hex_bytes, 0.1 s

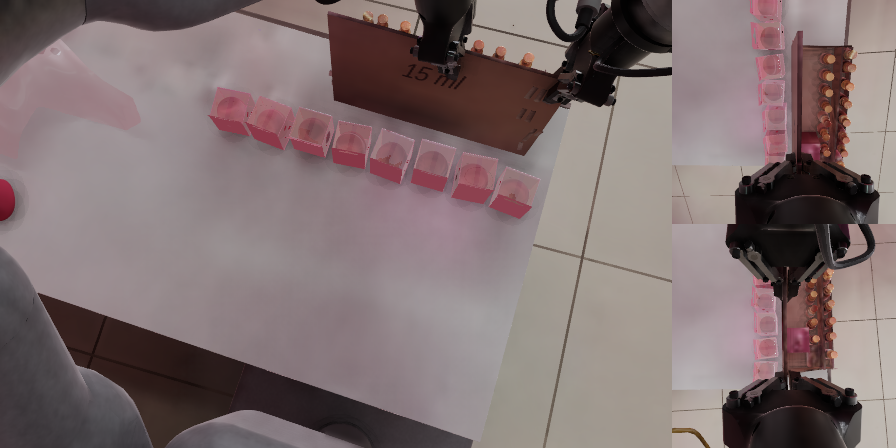R 203 634 271, -16 99 3, 30 2 95, 4. L 110 640 301, 21 97 -9, 31 2 95, 4. Camera 850, -2 98 22, 100 2 0

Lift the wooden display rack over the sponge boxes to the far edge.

7E880088C800800800FFF81E80788A800800800FFF
